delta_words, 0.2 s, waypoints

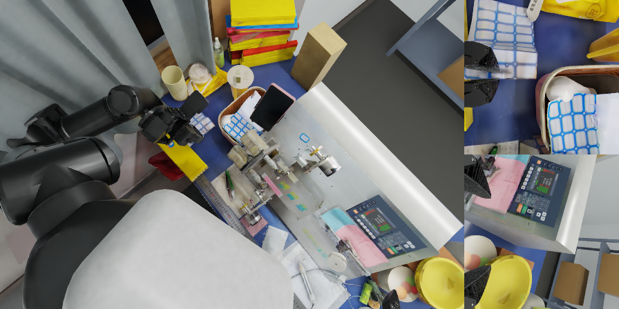R 462 636 -223, 37 58 72, 90 -2 -44, 92. L -119 768 258, 28 94 22, 65 -2 -76, 8. Camera 857, 0 97 23, 100 0 0

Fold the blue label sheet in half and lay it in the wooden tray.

L left 10 up 55 away 17 tipaway 1 cw 4 close 8
